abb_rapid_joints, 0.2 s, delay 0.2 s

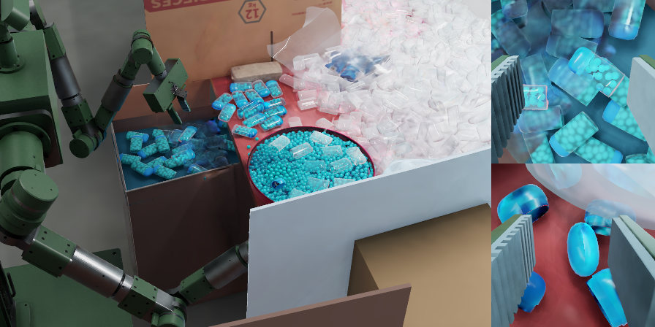R joints 143 -71 -91 -75 42 101 -37, 644 -334 62, 43 41 -80, 69 -73 0, 35. L joints -103 -112 115 -132 27 132 33, 416 266 18, 33 -6 -94, -61 -77 -16, 49. Camera 173 -1547 1461, 17 72 -67, 97 -24 0
T_ROB_R: MoveAbsJ [143.0,-70.9,-91.0,-75.1,42.3,101.1,-36.8], vmax, fine, tool0;
T_ROB_R: g_MoveTo 35.3;
T_ROB_L: MoveAbsJ [-103.2,-112.2,115.1,-131.7,26.6,131.5,33.2], vmax, fine, tool0;
T_ROB_L: g_MoveTo 48.9;

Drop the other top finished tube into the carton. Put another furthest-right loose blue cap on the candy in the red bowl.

T_ROB_R: MoveAbsJ [142.6,-71.0,-91.2,-74.5,42.3,100.1,-37.4], vmax, fine, tool0;
T_ROB_R: g_MoveTo 34.7;
T_ROB_L: g_MoveTo 48.4;
